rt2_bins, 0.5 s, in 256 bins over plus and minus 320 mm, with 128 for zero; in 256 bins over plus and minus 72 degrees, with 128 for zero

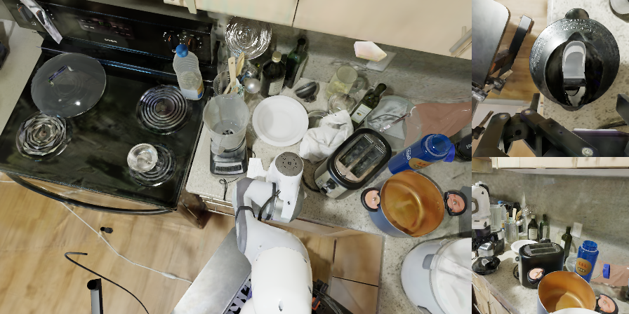R 357 234 125, -1 1 -100, 90 43 -1, 88. Camera 107 213 1213, 24 18 -95, 58 -81 0

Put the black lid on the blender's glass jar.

0 128 128 128 128 128 128 0
